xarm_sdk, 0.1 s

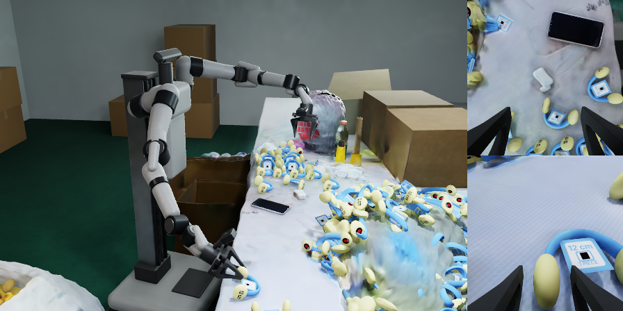R 518 -544 35, 88 12 -47, 15 -99 3, 43. L 559 123 284, 0 -36 -93, -100 0 0, 63. Camera 881 -1586 820, -33 88 -34, 94 35 0
right.set_servo_cartesian([518.0, -544.1, 34.9, 176.7, -62.1, 11.3])
right.set_gripper_position(403)
left.set_servo_cartesian([559.3, 123.2, 284.2, 179.8, -21.1, -90.2])
left.set_gripper_position(597)

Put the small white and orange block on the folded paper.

right.set_servo_cartesian([513.5, -544.8, 44.7, 177.2, -62.1, 10.8])
right.set_gripper_position(415)
left.set_servo_cartesian([559.2, 123.3, 284.1, 179.8, -21.0, -90.2])
left.set_gripper_position(600)
